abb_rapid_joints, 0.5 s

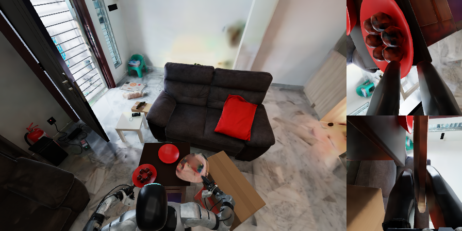R joints 13 -53 -4 32 -70 -60 -46, 227 -275 834, 83 54 -13, 11 6 99, 11. L joints 45 76 23 -26 28 -28 -23, 199 198 828, 55 -45 -70, -55 44 -71, 19. Camera -117 -65 1808, 70 -4 -71, -8 -100 -2
T_ROB_R: MoveAbsJ [13.1,-53.1,-3.9,31.8,-70.1,-59.6,-45.6], vmax, fine, tool0;
T_ROB_R: g_MoveTo 11.3;
T_ROB_L: MoveAbsJ [45.3,76.2,23.2,-25.6,28.2,-27.9,-23.2], vmax, fine, tool0;
T_ROB_L: g_MoveTo 18.7;

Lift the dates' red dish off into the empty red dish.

T_ROB_R: g_MoveTo 0.0;
T_ROB_L: MoveAbsJ [46.0,76.4,22.9,-25.1,28.5,-28.1,-23.2], vmax, fine, tool0;
T_ROB_L: g_MoveTo 19.3;
